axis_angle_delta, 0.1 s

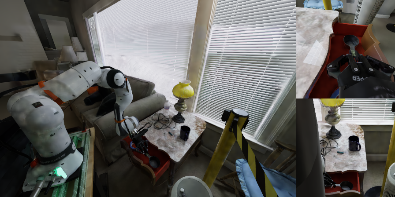R 458 59 -44, 33 -68 -66, -90 -44 0, 20. Camera 254 -460 744, 35 82 -45, 92 -39 0

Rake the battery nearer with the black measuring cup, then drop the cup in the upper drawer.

position: -0.1 0.1 0.0; rotation: -0.69 0.30 0.66 0.1; gripper: 0.0
